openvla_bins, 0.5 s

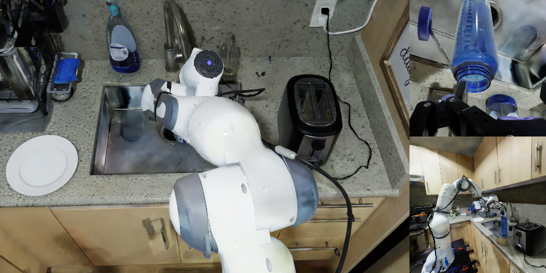R -74 -126 1201, -24 10 96, -89 37 -26, 84. Camera 1096, 0 -56 -83

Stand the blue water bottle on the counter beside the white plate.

126 125 131 129 127 126 255
